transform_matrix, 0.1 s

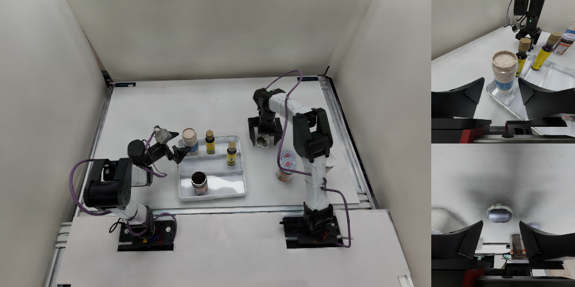R 360 -174 24, -3 -1 -100, 1 -100 1, 86. L 322 175 120, 62 -79 -4, -79 -62 -2, 85. Camera -189 35 950, 51 1 -86, -2 -100 -2
right matrix: 0.999 0.006 -0.033 0.360 0.005 -1.000 -0.010 -0.174 -0.033 0.009 -0.999 0.024; gripper: 0.086
left matrix: 0.014 -0.788 0.615 0.322 -0.045 -0.615 -0.787 0.175 0.999 -0.017 -0.044 0.120; gripper: 0.085

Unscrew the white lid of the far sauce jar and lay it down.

right matrix: 0.995 -0.098 0.015 0.334 -0.098 -0.995 0.002 -0.191 0.015 -0.004 -1.000 0.098
left matrix: -0.029 -0.788 0.615 0.306 -0.012 -0.615 -0.789 0.181 1.000 -0.030 0.008 0.156; gripper: 0.086
